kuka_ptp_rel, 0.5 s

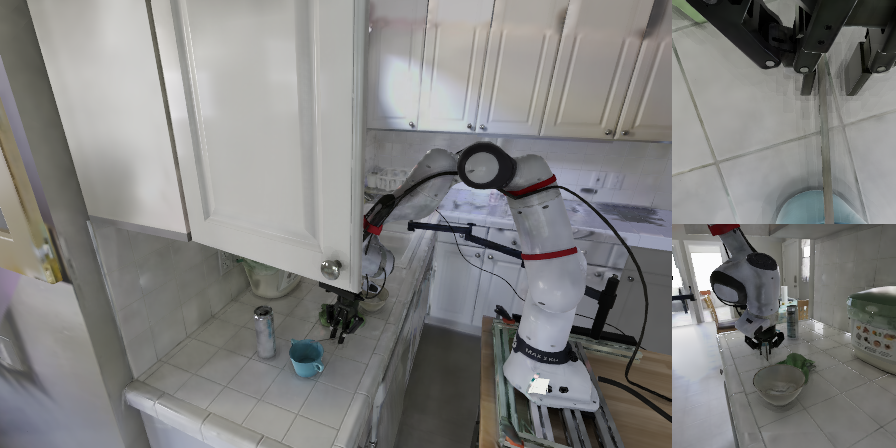R joints -15 26 15 -127 49 151 62, 556 54 222, 14 46 -87, -94 33 3, 30. Camera 258 868 956, 32 -87 -37, -94 -35 0

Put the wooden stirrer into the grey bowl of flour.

PTP_REL {A1 -0.37, A2 -0.05, A3 0.27, A4 -0.12, A5 0.71, A6 0.08, A7 -0.86}
GRIP(29.8)
